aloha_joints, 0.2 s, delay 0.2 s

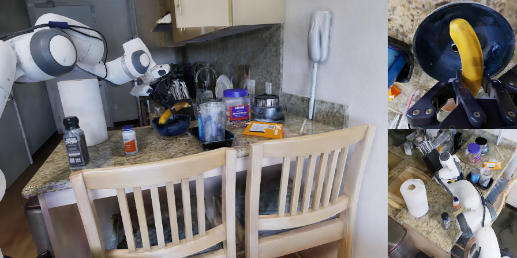R joints 8 38 -8 -71 -12 128 35, 822 -14 105, 34 -24 -91, 47 88 -5, 34. Camera -163 -574 347, 87 40 -29, 40 -92 -8
[0.141, 0.656, -0.140, -1.246, -0.218, 2.242, 0.613, 0.40]

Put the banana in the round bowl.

[0.142, 0.678, -0.137, -1.227, -0.221, 2.266, 0.591, 0.40]
